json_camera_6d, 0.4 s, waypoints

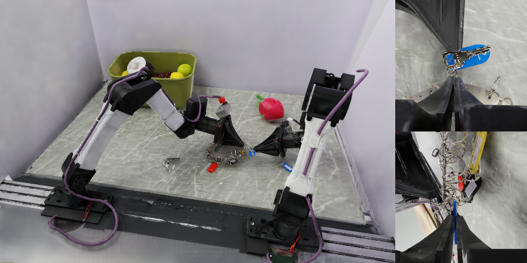R 212 58 959, -84 8 53, 35 83 43, 4. L 152 40 962, 93 28 -24, -36 58 -74, 2. Camera 705, 0 -78 -62
{"right": {"position": [0.212, 0.058, 0.959], "rotation": [0.407, -0.551, 0.728, 0.352, 0.831, 0.431], "gripper": 0.004}, "left": {"position": [0.152, 0.040, 0.962], "rotation": [0.069, -0.769, -0.635, -0.357, 0.575, -0.736], "gripper": 0.002}}

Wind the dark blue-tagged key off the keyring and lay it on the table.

{"right": {"position": [0.214, 0.068, 0.969], "rotation": [0.419, -0.553, 0.720, 0.428, 0.820, 0.381], "gripper": 0.000}, "left": {"position": [0.154, 0.055, 0.976], "rotation": [0.149, -0.755, -0.639, -0.354, 0.562, -0.747], "gripper": 0.000}}
